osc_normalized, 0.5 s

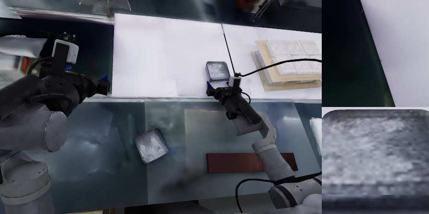R 549 -226 7, 92 7 -39, 7 -100 0, 103. L 442 327 226, 81 -19 -56, -24 -97 -1, 103. Camera 144 204 696, 36 -18 -92, -6 -98 17

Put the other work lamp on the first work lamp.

[-0.276, -0.015, 0.147, 0.000, 0.000, 0.000, -1.00, 0.000, 0.000, 0.000, 0.000, 0.000, 0.000, -1.00]
